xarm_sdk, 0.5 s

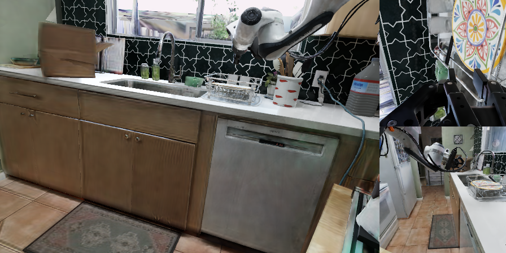R 707 -299 248, 51 -74 -43, -17 41 -90, 30. Camera 124 737 256, 60 -74 -32, -75 -65 10
arm.set_servo_cartesian([706.9, -299.2, 247.5, -115.8, 4.8, -148.0])
arm.set_gripper_position(284)

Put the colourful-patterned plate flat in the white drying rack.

arm.set_servo_cartesian([684.2, -295.7, 247.2, -117.2, 2.5, -149.7])
arm.set_gripper_position(848)
